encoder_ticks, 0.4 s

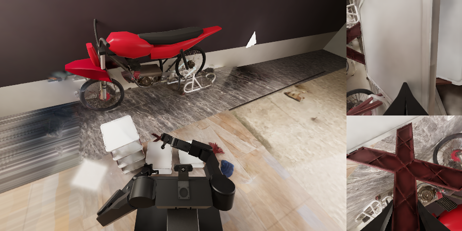R joints -56 2 77 -75 62 50 10, 542 133 321, 69 43 -58, 0 80 60, 31. L joints -16 -42 -23 109 -43 -21 -17, 304 239 193, 74 -25 -62, -63 5 -78, 0. Camera -123 65 1420, 64 -2 -77, -1 -100 2
1413,2066,2921,1190,2757,2617,2166,31,1861,1575,1783,3289,1555,1814,1860,0

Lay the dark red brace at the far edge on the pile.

1384,2067,2900,1154,2743,2653,2162,0,1861,1574,1782,3290,1561,1803,1855,0
